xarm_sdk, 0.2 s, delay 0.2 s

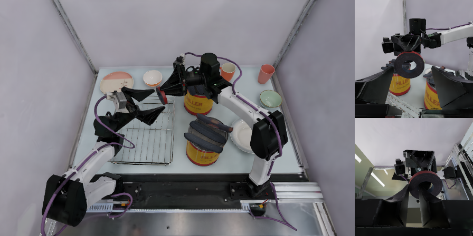R 294 76 383, -14 99 0, -3 -1 -100, 21. L 262 106 364, 43 -80 41, -88 -47 1, 86. Camera -176 11 953, 52 2 -86, 0 -100 -2
right.set_servo_cartesian([293.8, 76.1, 382.8, -90.1, 1.6, 8.2])
right.set_gripper_position(205)
left.set_servo_cartesian([262.4, 106.5, 364.1, 1.4, -66.0, 116.9])
left.set_gripper_position(840)

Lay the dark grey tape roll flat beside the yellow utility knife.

right.set_gripper_position(60)
left.set_servo_cartesian([275.4, 98.0, 362.2, 0.9, -65.8, 118.8])
left.set_gripper_position(850)
